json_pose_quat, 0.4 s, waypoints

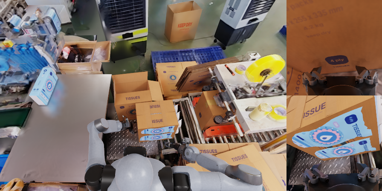R 338 -221 283, 51 44 -74, 11 -88 -46, 90. L 563 53 68, 29 -57 -77, -96 -13 -27, 90. Camera -114 -41 1619, 57 2 -82, 2 -100 -1
{"right": {"position": [0.338, -0.221, 0.283], "rotation": [0.241, -0.932, 0.011, -0.269], "gripper": 0.090}, "left": {"position": [0.563, 0.053, 0.068], "rotation": [0.112, 0.678, -0.651, 0.322], "gripper": 0.090}}

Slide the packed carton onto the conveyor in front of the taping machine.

{"right": {"position": [0.337, -0.220, 0.283], "rotation": [0.241, -0.933, 0.010, -0.268]}, "left": {"position": [0.560, 0.023, 0.078], "rotation": [0.126, 0.669, -0.651, 0.337]}}
